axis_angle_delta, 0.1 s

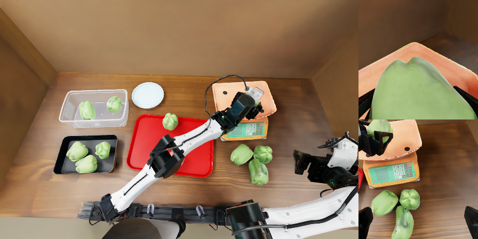R 169 -420 312, 76 -7 -64, -10 -100 -1, 95. L 464 -322 191, 73 -62 -29, -65 -76 -1, 71. Camera -4 -12 845, 48 2 -88, 3 -100 0

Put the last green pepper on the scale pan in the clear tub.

right position: 0.0 0.0 0.0; rotation: 0.03 -0.53 0.85 0.1; gripper: 9.6
left position: 0.0 3.3 6.5; rotation: -0.41 -0.51 0.75 5.2; gripper: 6.5
